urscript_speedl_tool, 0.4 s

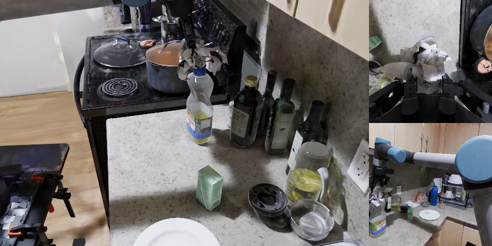R 23 379 894, 27 96 3, -9 0 100, 37. Camera 719, 0 60 80, 100 0 0

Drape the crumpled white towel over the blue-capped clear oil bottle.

speedl(in_tool([0.003, 0.001, 0.010, 0.00, 0.00, 0.00]), a=5)
rq_move(254)
